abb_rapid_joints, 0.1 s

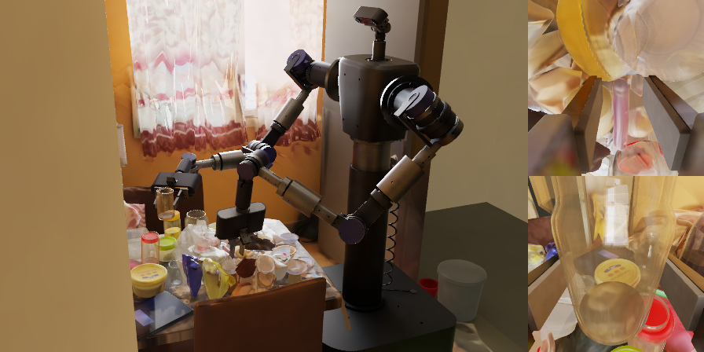R joints 134 -89 -79 -47 71 56 -81, 716 -20 214, 46 86 -21, 88 -47 0, 59. L joints 47 88 -65 -80 -31 105 -147, 530 184 104, 4 -23 -97, 98 18 0, 26. Camera 978 1677 932, -32 -88 -34, -94 34 0
T_ROB_R: MoveAbsJ [133.7,-88.7,-79.4,-47.3,70.9,55.9,-81.4], vmax, fine, tool0;
T_ROB_R: g_MoveTo 58.6;
T_ROB_L: MoveAbsJ [47.0,87.7,-64.6,-79.7,-30.6,104.9,-147.1], vmax, fine, tool0;
T_ROB_L: g_MoveTo 26.5;

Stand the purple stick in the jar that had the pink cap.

T_ROB_R: MoveAbsJ [133.6,-88.6,-79.2,-47.3,71.0,56.0,-81.4], vmax, fine, tool0;
T_ROB_R: g_MoveTo 51.2;
T_ROB_L: MoveAbsJ [47.5,87.7,-64.5,-79.1,-30.3,104.0,-146.9], vmax, fine, tool0;
T_ROB_L: g_MoveTo 24.8;
